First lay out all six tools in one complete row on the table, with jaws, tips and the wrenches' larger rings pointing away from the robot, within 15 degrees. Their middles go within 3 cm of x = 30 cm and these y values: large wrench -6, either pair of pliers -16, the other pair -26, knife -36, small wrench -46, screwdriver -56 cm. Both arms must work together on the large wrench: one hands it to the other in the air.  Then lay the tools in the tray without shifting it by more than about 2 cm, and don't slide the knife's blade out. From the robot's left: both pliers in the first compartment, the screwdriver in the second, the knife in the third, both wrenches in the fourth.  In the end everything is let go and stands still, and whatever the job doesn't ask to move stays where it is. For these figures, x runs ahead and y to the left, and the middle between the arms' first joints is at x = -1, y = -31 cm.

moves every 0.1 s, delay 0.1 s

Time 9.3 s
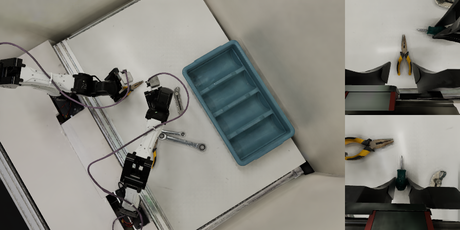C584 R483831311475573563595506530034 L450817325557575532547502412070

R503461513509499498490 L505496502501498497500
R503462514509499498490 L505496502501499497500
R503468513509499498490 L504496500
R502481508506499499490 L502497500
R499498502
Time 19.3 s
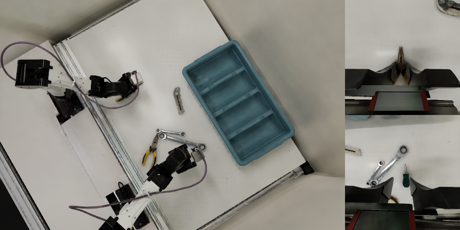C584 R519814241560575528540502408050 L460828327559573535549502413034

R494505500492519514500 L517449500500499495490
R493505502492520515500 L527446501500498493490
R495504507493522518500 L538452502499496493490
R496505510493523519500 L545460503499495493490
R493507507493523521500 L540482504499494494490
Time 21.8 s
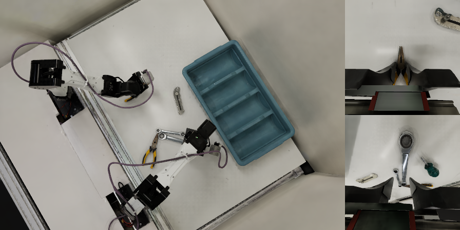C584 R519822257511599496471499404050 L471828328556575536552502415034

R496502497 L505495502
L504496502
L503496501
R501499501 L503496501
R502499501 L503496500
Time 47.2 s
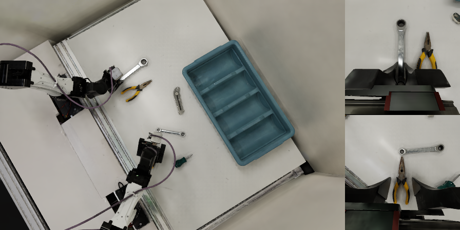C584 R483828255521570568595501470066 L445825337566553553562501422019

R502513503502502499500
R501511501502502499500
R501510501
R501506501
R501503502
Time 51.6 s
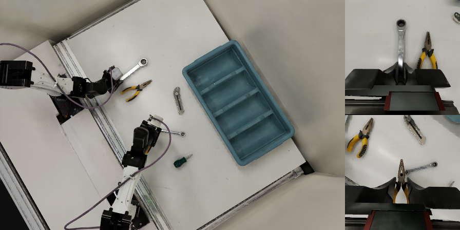C584 R483817275535567565587502452035 L445825337566554553562501422019

R508505528497524499490
R508506519496521499490
R507508521496521499490
R508510519495522499490
R508511525495523499490
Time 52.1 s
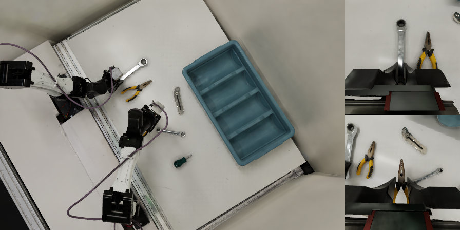C584 R484816289547567558576504435035 L445825337566554553562501422019

R507513526495523499490
R507517519494522498490
R507519513494521498490
R507524505493518497490
R508527499493515497490
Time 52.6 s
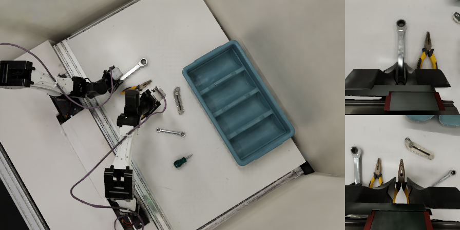C584 R484818304557567548560506420035 L445825337566554553562501422019

R508523492493511497490
R508522489493508497490
R507518489494506496490
R507516490495505496490
R507517490495504496490
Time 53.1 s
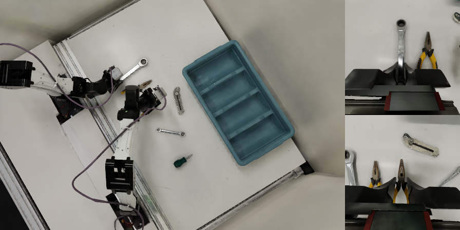C584 R484825305560569541553504416035 L445825337566554553562501422019

R506517491496504496490
R506517491496504496490
R506519489496503496490
R506521488495503496490
R506520486494503496490
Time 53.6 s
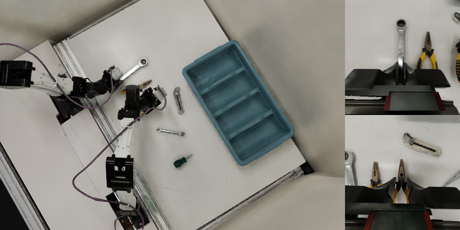C584 R484826307560568542553506415035 L445825337566554553562501422019

R506520484493503496490
R506519483492503496490
R506518483493503496490
R506517483493503496490
R506517483493503496490
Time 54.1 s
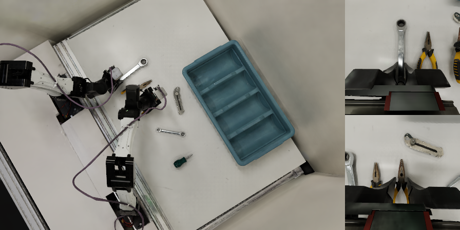C584 R484827307560568542553506415035 L445825337566554553562501422019

R505516484493503496490
R503512488494502497490
R502506492496501498490
R500501495
R500499497
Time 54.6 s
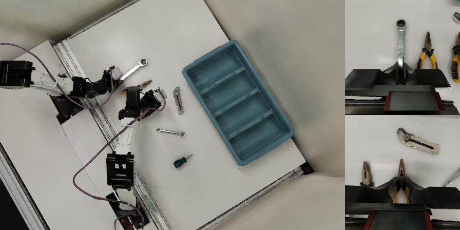C584 R486831303564568537551499414035 L445825337566554553562501422019

R499499498
R499498499
R499498500
R499498500
R500498501
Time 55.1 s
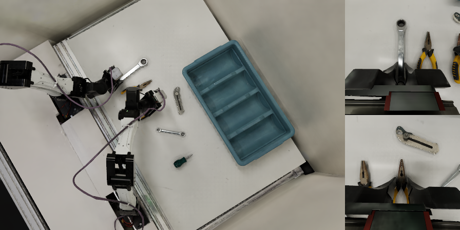C584 R486832302564568536550498414035 L445825337566554553562501422019

R500498501
R500498501
R500498501
R500498501
R500498501501500501517
R500498501501500501517
R500498501501500501516
R499498501
R499494501
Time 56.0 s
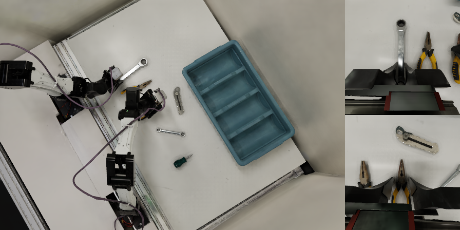C584 R486832302564568536550498414051 L445825337566554553562501422019

R499491501
R499481501
R499472501
R501466497501503501500
R504461496502505501500
R508466486502512500500
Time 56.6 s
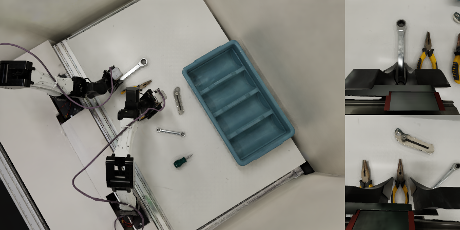C584 R486827301564568535550497413051 L445825337566554553562501422019

R513474476501518500500
R518482466500524499500
R521487461500527499500
R522489460500528499500
R523491459500528498500
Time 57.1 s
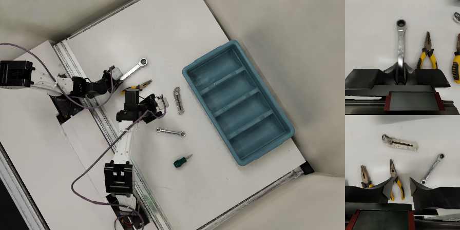C584 R488821293569569522532499405051 L445825337566554553562501422019

R521493460500526498494
R519495462499525498494
R517497463499523498494
R516499465498521498500
R512498472497515498500
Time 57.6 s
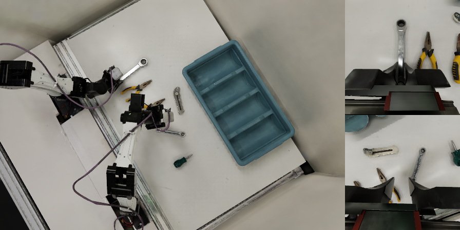C584 R493820282573569504504502400044 L445825337566554553562501422019

R511498474497513498500
R510498476496511498500
R509498477496510498500
R509498477496509498500
R509498478496508498500
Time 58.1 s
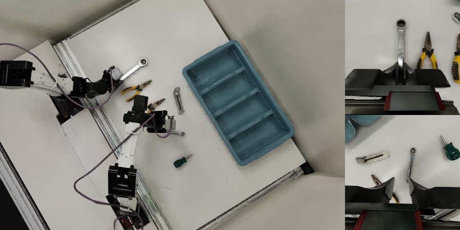C584 R495820276572569494490502401044 L445825337566554553562501422019

R508498479496508498500
R509498479496508498500
R508499480495507498500
R507499482495505498500
R506498484495504498500
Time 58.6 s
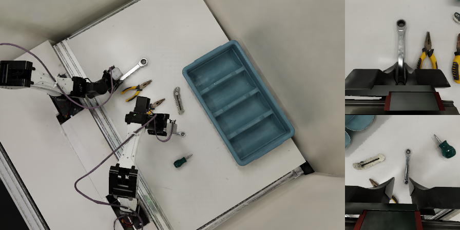C584 R497820273572569489482503402044 L445825337566554553562501422019

R505499486495503498500
R505498486495502498500
R505498487495502498500
R505498487495501498500
R505498489495501498500
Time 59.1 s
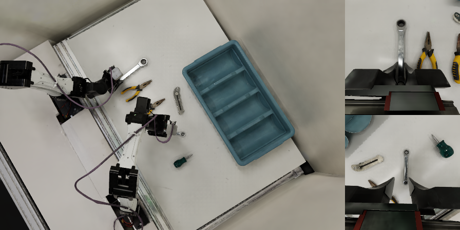C584 R497820272572568487480502402044 L445825337566554553562501422019

R503499492496501499500
R501499496
hold
hold
R500500503
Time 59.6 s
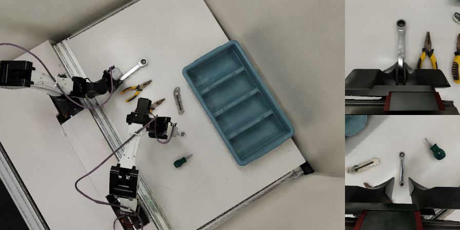C584 R498819268573567483479498402044 L445825337566554553562501422019

R500500504
R500500504
R500500504
R500500504
R500500504
R500500503
R500501502
R500502501
R500502501
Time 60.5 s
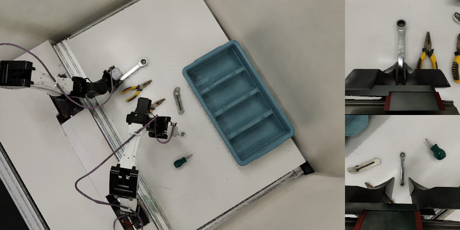C584 R498819269573567483479499402044 L445825337566554553562501422019

R500502501 L500500500500500499517
L500500500500500499517
L500500500500500500516
L497503499
L496501499
L496497499
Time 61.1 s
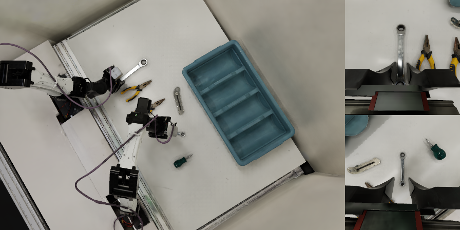C584 R498819269573567484479499402044 L446824337567551554563500422034

L496488499
L496480498500501503500
R504506498 L497480497500505505500
R508510497 L498484496499508508500
R513515495 L503496492499515511500
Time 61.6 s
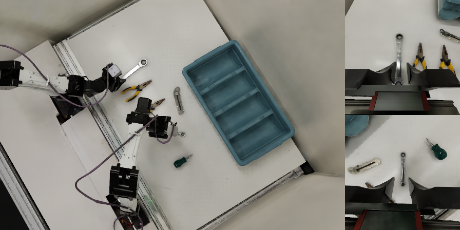C584 R499819270573567484478500402044 L448814337570547554563496422034

R515521491 L509504487498522513500
R512525489497499501500 L516508482498528514500
R509526490497498501500 L520509479497531513500
R504525493498498501500 L524507476497534512500
R500525494498498501500 L525506475497535511500
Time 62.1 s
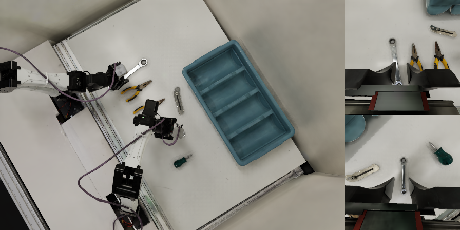C584 R504824269573567484477502403044 L455811335575554539546500411034

R498523494498498501500 L526505474497536510500
R496521494498498501500 L525504473497536510500
R496519494497499501500 L524505473497535510500
R495517494497499501500 L522505473497535510500
R496514493497499501500 L521507473498535510500
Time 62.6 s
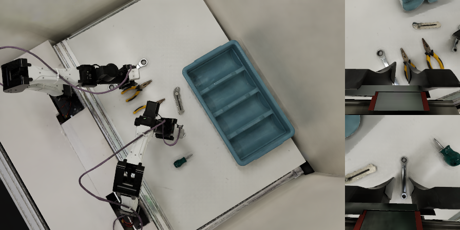C584 R505830269573567485478502403044 L468809329578561512513502401034

R496510493 L519508473498535510500
R497507492 L518508473498535510505
R496507491 L516509473498535510505
R496507490497499501500 L515509474498535510506
R496507490497499501500 L513510474498535510500
